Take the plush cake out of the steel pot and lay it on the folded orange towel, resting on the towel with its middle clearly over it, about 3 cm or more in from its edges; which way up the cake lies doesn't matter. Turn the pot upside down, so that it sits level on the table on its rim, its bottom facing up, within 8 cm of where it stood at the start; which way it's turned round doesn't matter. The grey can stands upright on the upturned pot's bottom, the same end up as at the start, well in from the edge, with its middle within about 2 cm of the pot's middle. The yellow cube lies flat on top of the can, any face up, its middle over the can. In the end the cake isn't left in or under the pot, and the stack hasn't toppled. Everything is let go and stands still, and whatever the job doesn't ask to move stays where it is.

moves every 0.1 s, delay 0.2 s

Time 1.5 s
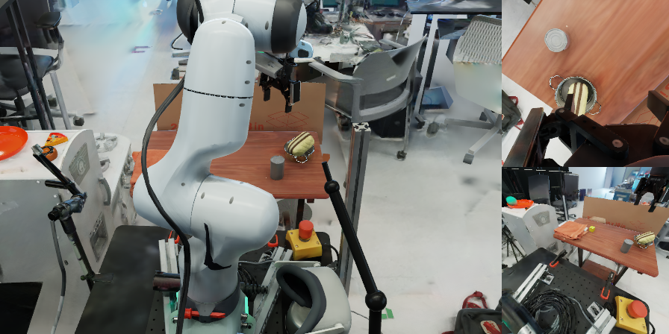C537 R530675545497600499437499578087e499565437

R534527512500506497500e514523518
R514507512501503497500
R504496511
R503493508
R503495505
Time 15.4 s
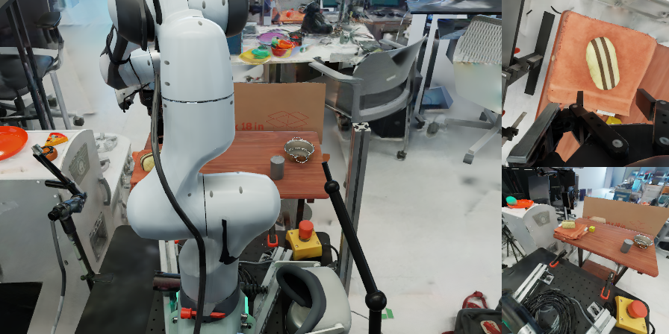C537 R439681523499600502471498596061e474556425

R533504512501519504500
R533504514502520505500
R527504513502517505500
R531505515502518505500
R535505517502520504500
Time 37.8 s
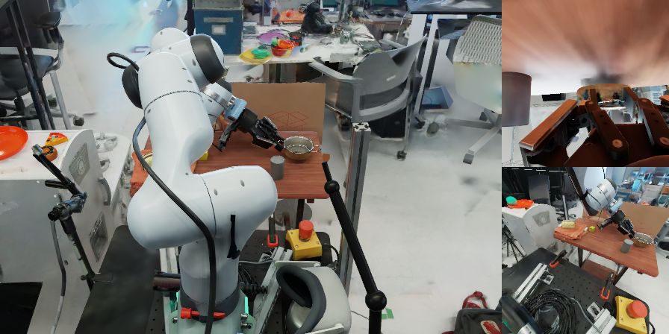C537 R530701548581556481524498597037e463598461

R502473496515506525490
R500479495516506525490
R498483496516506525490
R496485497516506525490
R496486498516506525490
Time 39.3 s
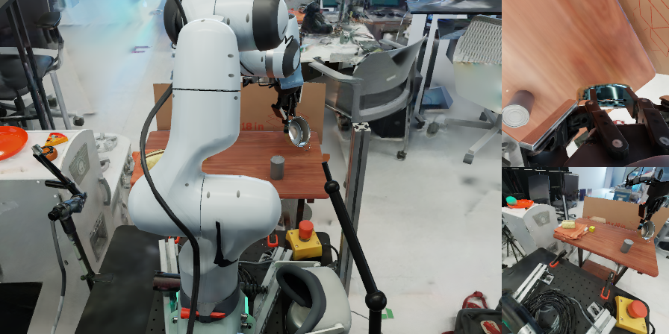C537 R533682551506598520559480578037e492566440

R502496501516508521490
R503497501516508521490
R504497501516508521490
R505498502516508521490
R506499502515508521490
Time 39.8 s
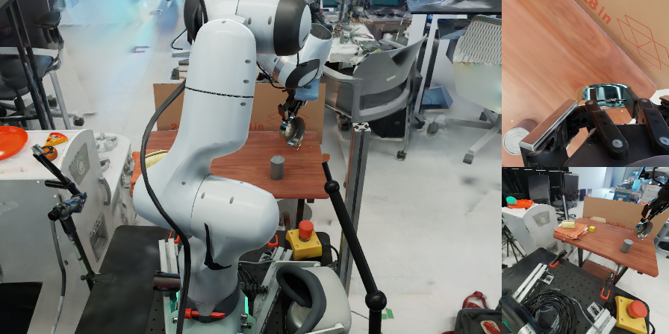C537 R533681553481589541571484568037e501565435

R506501503515508521490
R504503504515508522490
R505505505515508523490
R505507506515508524490
R507507507515507524490
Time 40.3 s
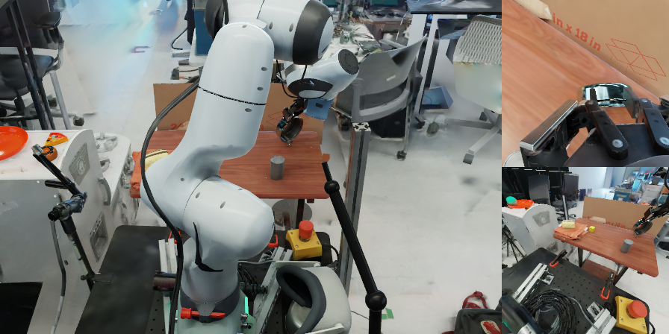C537 R534680553464572560580491559037e510566432

R511513500510505517490
R515518493506504511490
R518519487503503506490
R517518483502502504490
R518522478500502503490
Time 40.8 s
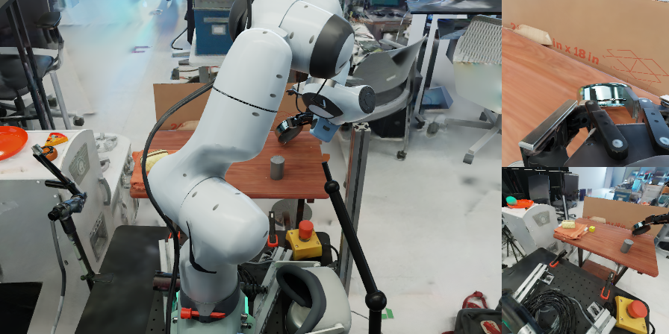C537 R537684550456556570584498554037e519569431

R519527474499502503490
R519531473499502503490
R518534473499501503490
R516537475499501503490
R515538477498501503490
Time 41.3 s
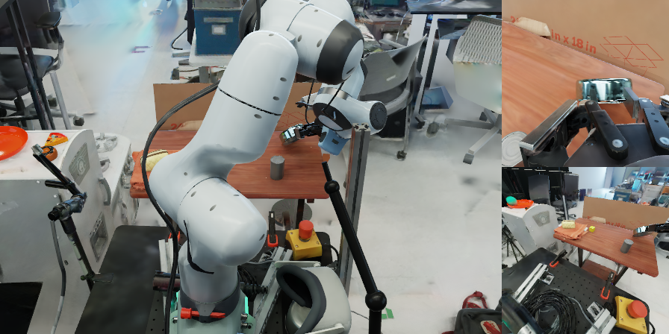C537 R543689542456555571584498554037e523571429

R513538481498502503490
R510536484498502502490
R508532488
R506524492
R505522494
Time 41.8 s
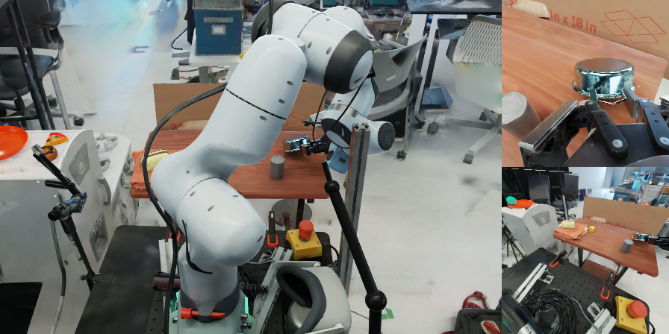C537 R547699536456555571584498554037e527574429

R506519496
R506519497499502503490
R507519497499502503490
R508519498
R508519499
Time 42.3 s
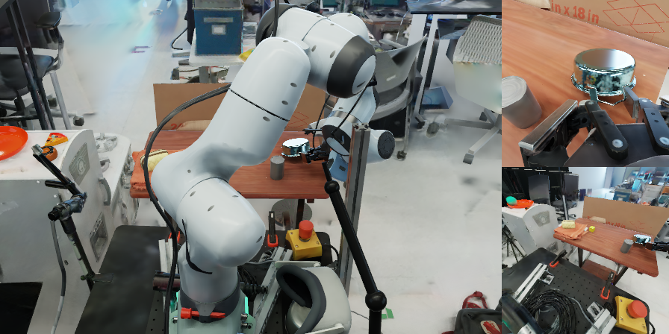C537 R546704534456555570584499554037e529576430

R508518500
R508515500
R508513501
R508510502
R508509502
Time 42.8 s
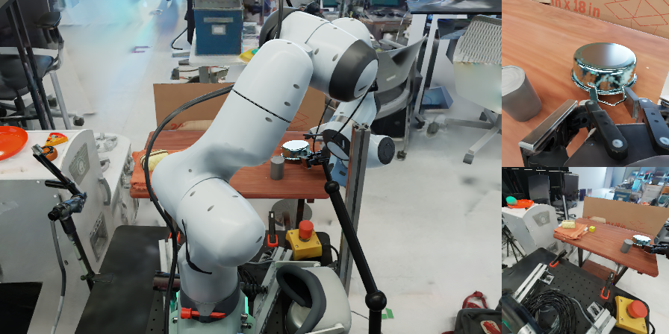C537 R547707533455555570584499554037e530578431

R508509502
R507509502
R507508502
R505506501
R503504501
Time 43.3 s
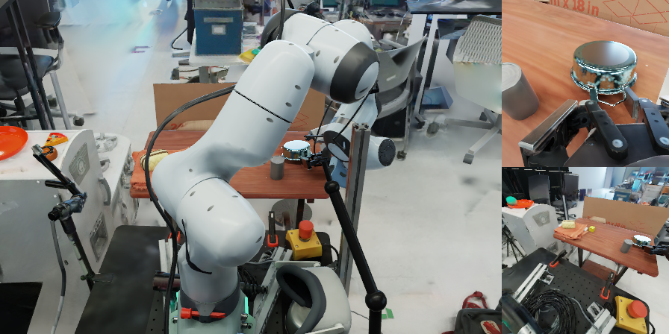C537 R548708533455555571584500553037e531579431

hold
hold
R499498500
R499498500
R499498500
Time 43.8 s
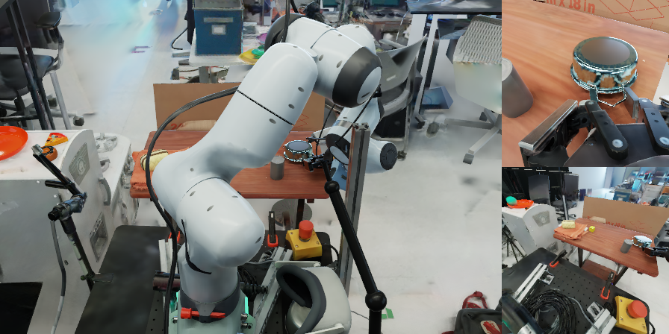C537 R549710533455554571585501553037e532581431

R499498500
R499498500
R499498500
R499498500
R499498500
R499498500
R499498500
R499498499
R500498499
R500498499
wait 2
R499501498
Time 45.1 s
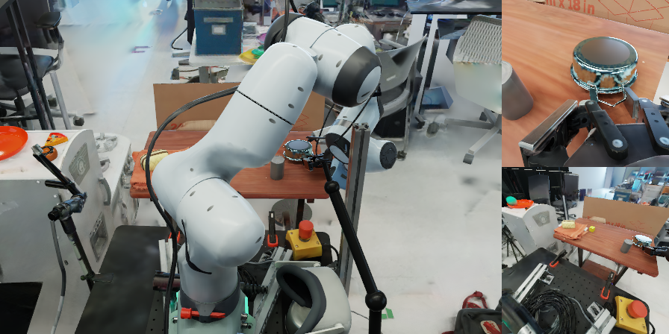C537 R549709534455554571585501552037e532580431

R499501498
R499501498
R499501498500499499525
R499501498500499499525
R499501498500499499525
R499501498500499499518
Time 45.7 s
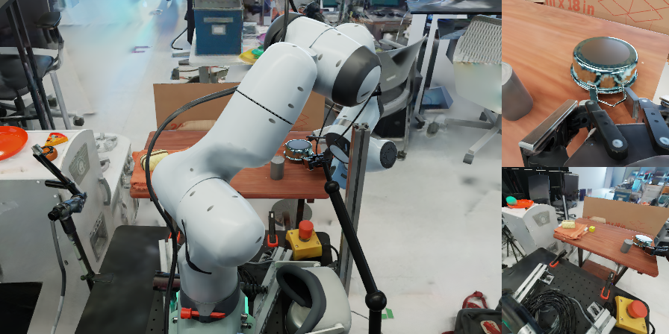C537 R549709534456554571585501552042e532580431

R499501498500499499510
R500501498
hold
hold
hold
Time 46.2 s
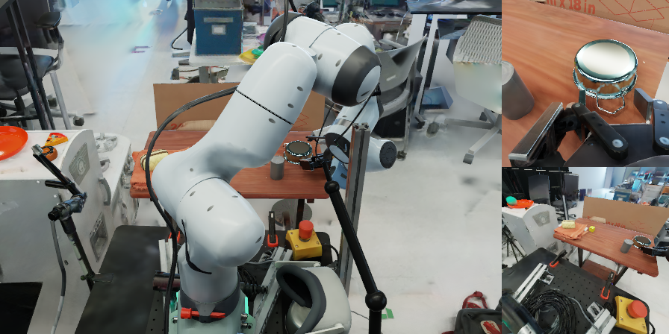C537 R549709533455555571585501553061e532580431

hold
hold
hold
hold
R501484498497500498514
